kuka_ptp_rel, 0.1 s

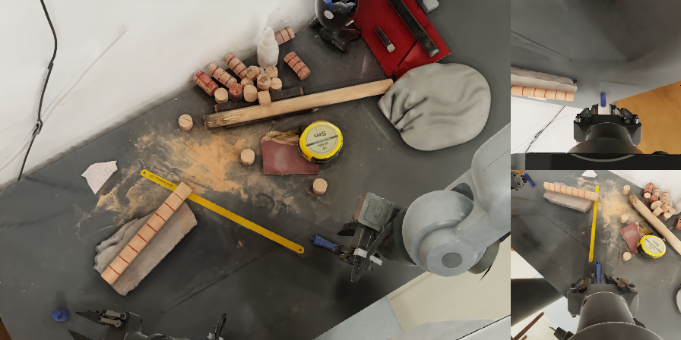R joints 35 39 -124 136 98 -10 40, 223 -136 56, 19 24 -95, 71 -70 -4, 27. L joints 93 -72 -1 -114 153 4 75, 271 292 52, 58 60 -54, -72 69 0, 29. Camera 148 42 1098, 22 -10 -97, -40 -92 0

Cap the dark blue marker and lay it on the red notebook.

R: PTP_REL {A1 0.00, A2 0.00, A3 0.06, A4 0.02, A5 0.06, A6 -0.02, A7 -0.02}
R: GRIP(27.5)
L: GRIP(29.7)
